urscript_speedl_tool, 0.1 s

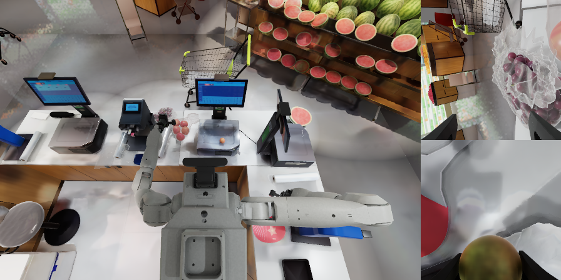R 496 1328 222, 8 100 0, 52 -4 86, 46. L -387 1253 916, 9 46 88, -2 89 -46, 59. Camera 1471, -1 88 48, 100 1 0

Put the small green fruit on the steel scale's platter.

speedl(in_tool([0.133, 0.071, -0.030, -0.07, 0.22, 0.19]), a=5) # right
rq_move(157) # right
speedl(in_tool([0.000, 0.000, 0.000, 0.00, 0.00, 0.00]), a=5) # left
rq_move(86) # left
